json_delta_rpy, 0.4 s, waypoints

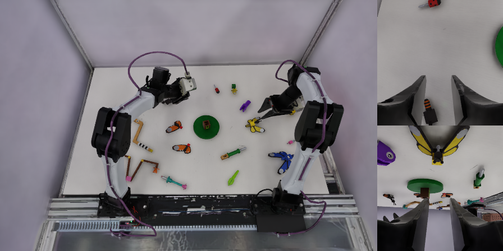R 366 -285 110, -7 36 -93, -97 -23 -2, 29. L 479 53 116, 41 -74 -54, -91 -26 -33, 33. Camera -150 17 968, 48 2 -88, -1 -100 -3

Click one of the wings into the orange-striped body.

{"right": {"position": {"x": 6.4, "y": 4.2, "z": -1.4}, "rotation": {"roll": 0.4, "pitch": 1.0, "yaw": -0.3}, "grip": 0.35}, "left": {"position": {"x": 16.9, "y": 58.3, "z": -33.3}, "rotation": {"roll": 11.6, "pitch": 17.3, "yaw": 15.8}}}
